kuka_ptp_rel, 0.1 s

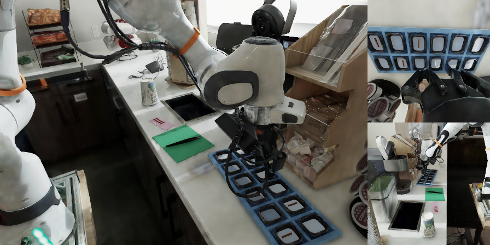R joints -19 19 0 -122 3 149 -13, 574 -185 30, 12 -1 -99, 14 99 1, 50. Camera 193 -551 468, 34 80 -49, 89 -44 -9

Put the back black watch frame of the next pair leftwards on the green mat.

PTP_REL {A1 0.01, A2 0.09, A3 -0.06, A4 -0.01, A5 0.06, A6 0.11, A7 -0.10}
GRIP(50.2)
